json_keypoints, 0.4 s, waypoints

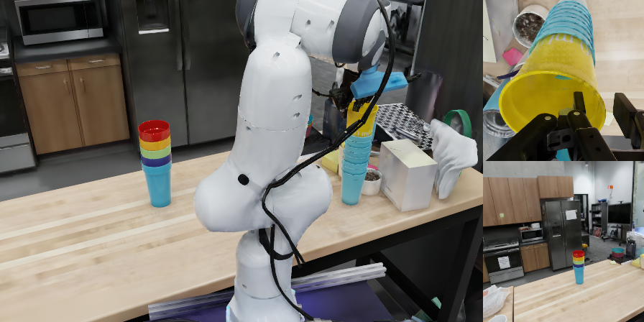R 395 -388 309, 30 -9 -95, 1 100 -10, 32. Camera -673 245 867, 82 -25 -51, -29 -96 -1
{"arm": {"points": [359.1, -376.9, 422.5, 395.4, -414.4, 311.3, 395.6, -362.1, 306.2]}}

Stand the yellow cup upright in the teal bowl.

{"arm": {"points": [359.1, -377.9, 425.5, 395.3, -415.3, 314.3, 395.6, -363.1, 309.2]}}
